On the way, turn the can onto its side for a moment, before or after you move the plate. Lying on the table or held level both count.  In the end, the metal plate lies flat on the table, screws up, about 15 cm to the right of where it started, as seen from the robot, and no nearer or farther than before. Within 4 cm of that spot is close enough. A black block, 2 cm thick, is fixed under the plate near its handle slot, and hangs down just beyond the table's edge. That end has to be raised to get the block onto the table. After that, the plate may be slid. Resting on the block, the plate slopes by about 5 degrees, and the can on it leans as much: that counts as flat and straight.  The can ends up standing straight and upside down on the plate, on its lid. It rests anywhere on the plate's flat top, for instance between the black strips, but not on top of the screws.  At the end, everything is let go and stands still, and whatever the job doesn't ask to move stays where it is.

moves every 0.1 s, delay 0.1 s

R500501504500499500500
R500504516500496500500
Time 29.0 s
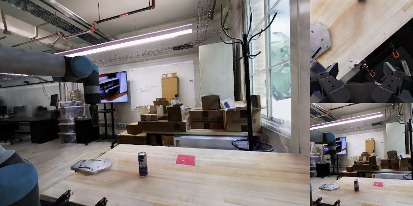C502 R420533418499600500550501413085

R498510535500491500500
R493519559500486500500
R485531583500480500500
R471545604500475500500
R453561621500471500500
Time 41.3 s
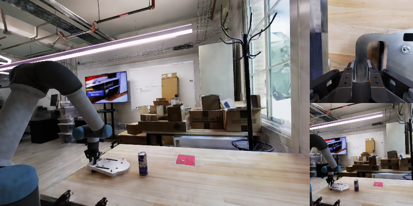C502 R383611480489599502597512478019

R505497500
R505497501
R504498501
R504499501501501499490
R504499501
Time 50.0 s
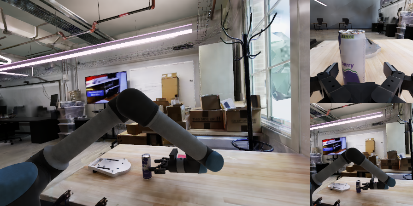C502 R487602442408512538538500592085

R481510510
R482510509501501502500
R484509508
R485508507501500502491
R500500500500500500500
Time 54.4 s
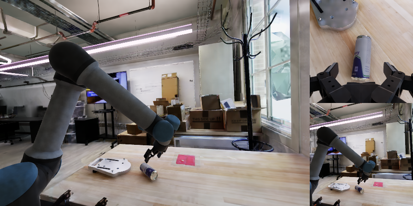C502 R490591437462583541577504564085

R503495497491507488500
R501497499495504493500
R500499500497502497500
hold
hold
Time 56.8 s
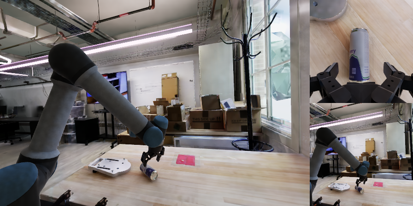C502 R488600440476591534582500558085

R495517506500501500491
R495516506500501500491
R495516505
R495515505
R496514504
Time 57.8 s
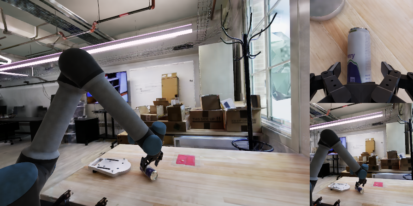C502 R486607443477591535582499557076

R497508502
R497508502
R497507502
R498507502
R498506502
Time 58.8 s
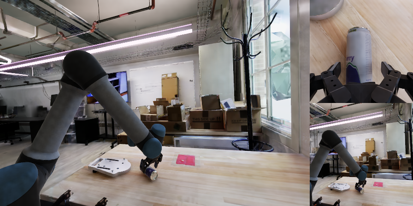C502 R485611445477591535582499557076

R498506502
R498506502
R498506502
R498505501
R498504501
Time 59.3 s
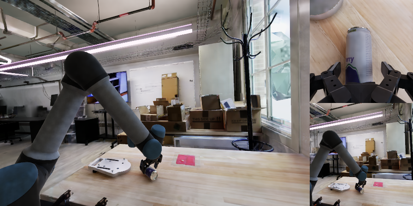C502 R485612445477591535582499557076

R499503500
R499502500
R499502500
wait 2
R499501500500500500460
R500500500500500500460
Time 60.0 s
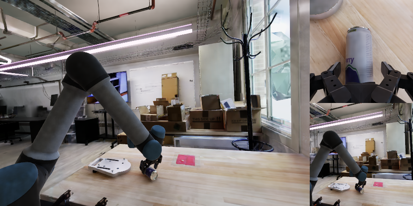C502 R484613445476591535582500557076

R500500500500500500460
hold
R500500500500500500460
R500500500500500500460
R500500500500500500460
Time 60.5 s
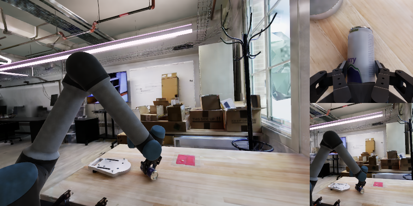C502 R484613445476591535582500557050

R500500500500500500460
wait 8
R500487500
R500475500
R493459502494498495490
R487447505489497489490
R480438507483496484490
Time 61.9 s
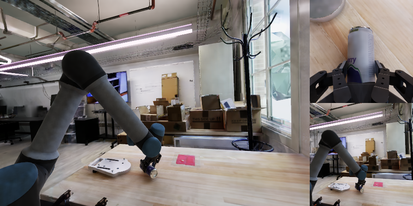C502 R483609445477591533582500557050

R476433509480495480490
R474430510478494478490
R473429511477494477490
R479444509482495482490
R486459506488497487490
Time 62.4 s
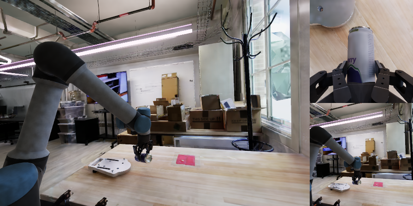C502 R476591448493599512579498562050

R493474504494498492490
R498484502497499495490
R500490502
R501493501
R502495501
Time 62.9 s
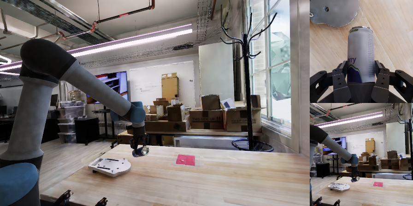C502 R473583449501600504577497564050

R501497501
hold
hold
hold
hold
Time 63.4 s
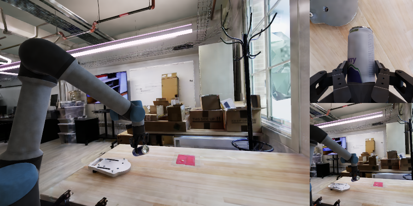C502 R473582449503600504577496564050

hold
R497503500498501501490
R488509502492501501490
R474516504483502500490
R458522507472502497490
R444524510462501492490
R433522513454498484490
R427515517451494475490
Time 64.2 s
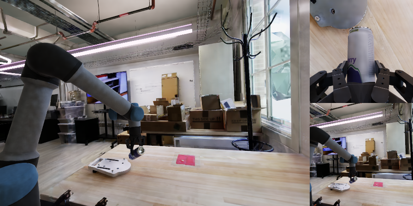C502 R465587451504599484578507562050

R424507523452488466490
R424498531456482460490
R426491539463477456490
R430487544471474457490
R438486544479474462490
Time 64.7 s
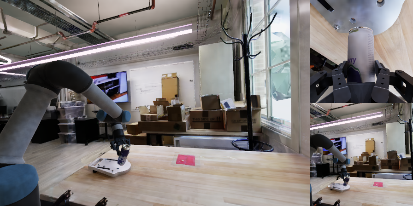C502 R443588458537574443574513565050

R451489537486478471490
R467493526492484481490
R480496516495490489490
R489499508497495495490
R495500504498498497490
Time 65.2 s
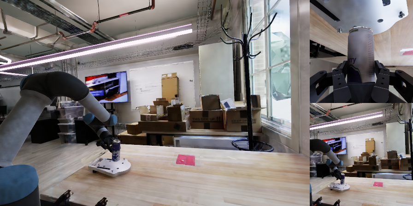C502 R429585468566551445562504578050

R498501501
hold
hold
hold
hold
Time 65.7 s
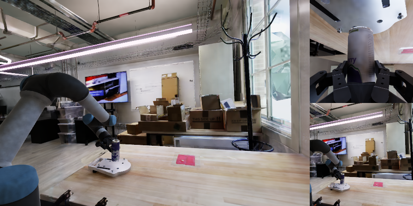C502 R428585469568549445562504579050

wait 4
R499504500
R499507500
R499510500
R499511500
R498512500
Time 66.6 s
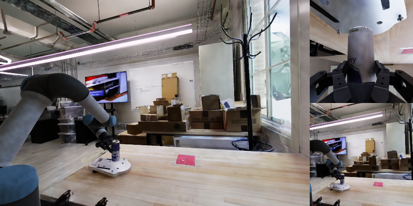C502 R428586469568549445561504579050

R498511499
R498511499
R498509499
R499509499
R499508499
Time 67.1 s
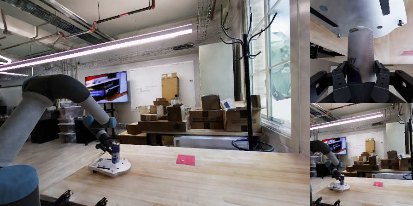C502 R428589469568549445561504579050

R499508499
R499508499
R498507499
R498507499
R498506499
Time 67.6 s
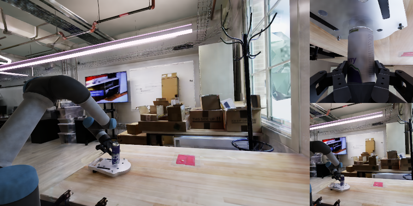C502 R428591469568549445561504579050

R498506499
R499506499
R499506498
R499505498
R499505498
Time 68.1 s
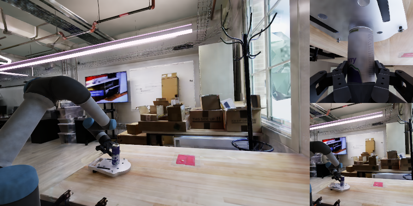C502 R428592469568549445561504579050

R499505499
R499506499
R499505499
R499504499
R499503499
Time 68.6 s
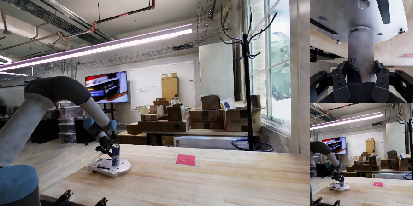C502 R428593469568549445561504579050

R499503499
R499502499
R499502499
R499502499
R499502499
R499502499
R499502499500500501536
R499502499500500501536
R499502499500500501536
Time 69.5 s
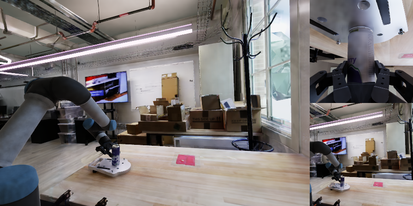C502 R428594469568549445561504579050

R499501499500500500536
R495498502500500500528
R491494505500500500513
R490493507
R479483516
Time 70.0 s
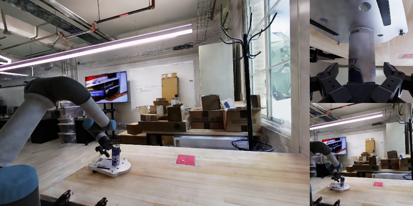C502 R427593469568549445561504579085

R470475524
R461467532
R454461537
R463469529
R474477520
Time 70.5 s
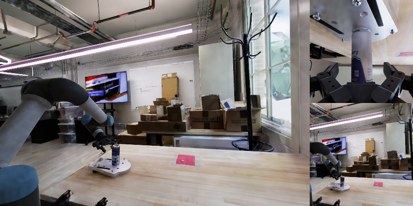C502 R418586477568549445561504579085

R485487512
R493493506
R497496503
R498498502
hold
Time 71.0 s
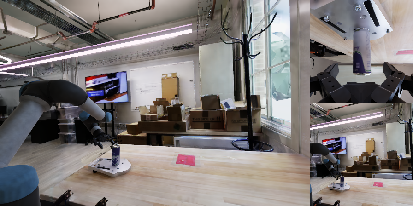C502 R413582480568549445561504579085

hold
hold
hold
hold
hold
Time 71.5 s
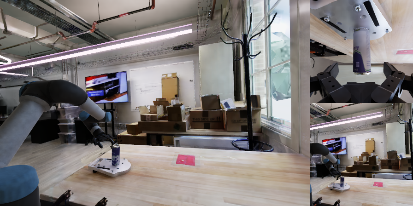C502 R413582481568549445561504579085

hold
hold
hold
hold
hold
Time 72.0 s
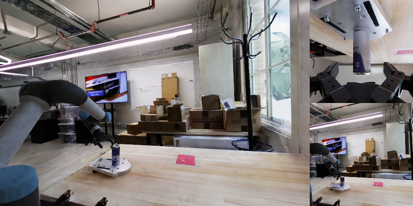C502 R413582481568549445561504579085

hold
hold
hold
hold
hold
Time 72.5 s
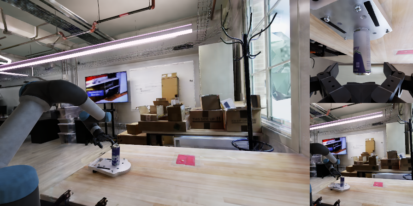C502 R413582481568549445561504579085

done
